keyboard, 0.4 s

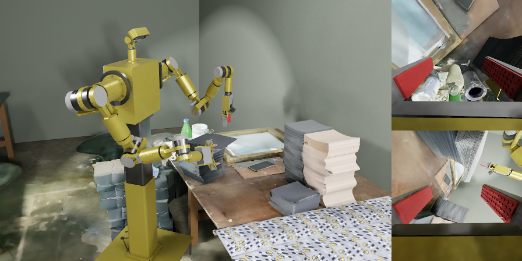R 110 732 1642, 47 32 82, -15 -89 43, 83. L 200 726 2096, -1 100 0, -38 0 -93, 83. Camera 987, 0 34 94, 100 0 0

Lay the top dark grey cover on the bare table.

R> d14 r8 w11 i11 e6 j9
